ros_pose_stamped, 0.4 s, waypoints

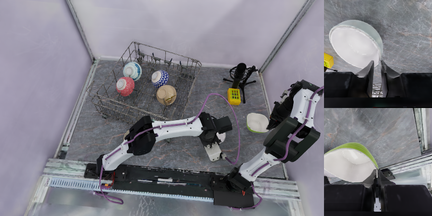R 250 -457 154, -2 2 -100, -50 -87 -1, 3. L 207 -168 87, 11 -25 -96, -39 88 -27, 14. Camera -161 27 940, 51 4 -86, 9 -100 1
right_pose: {position: {x: 0.2501, y: -0.4574, z: 0.1543}, orientation: {x: -0.966, y: 0.259, z: 0.012, w: 0.007}}
right_gripper: {position: 0.0034}
left_pose: {position: {x: 0.2072, y: -0.1681, z: 0.0868}, orientation: {x: -0.203, y: 0.970, z: -0.134, w: 0.028}}
left_gripper: {position: 0.0141}

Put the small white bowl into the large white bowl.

right_pose: {position: {x: 0.2143, y: -0.3149, z: 0.1625}, orientation: {x: -0.965, y: 0.257, z: -0.023, w: 0.047}}
right_gripper: {position: 0.0000}
left_pose: {position: {x: 0.2053, y: -0.1435, z: 0.1583}, orientation: {x: -0.234, y: 0.960, z: -0.153, w: 0.021}}
left_gripper: {position: 0.0136}
